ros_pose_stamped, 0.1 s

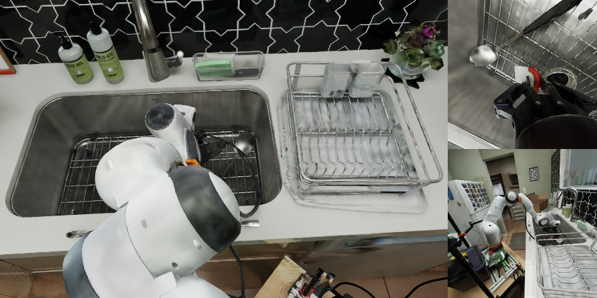R 575 -349 112, 11 -31 -94, 32 91 -26, 29. Camera 134 -13 995, 35 -39 -85, -75 -66 -1
pose: {position: {x: 0.5747, y: -0.3495, z: 0.1119}, orientation: {x: 0.151, y: 0.974, z: -0.145, w: 0.081}}
gripper: {position: 0.0290}

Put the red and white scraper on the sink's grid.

pose: {position: {x: 0.6038, y: -0.3592, z: 0.0944}, orientation: {x: 0.161, y: 0.970, z: -0.166, w: 0.077}}
gripper: {position: 0.0177}
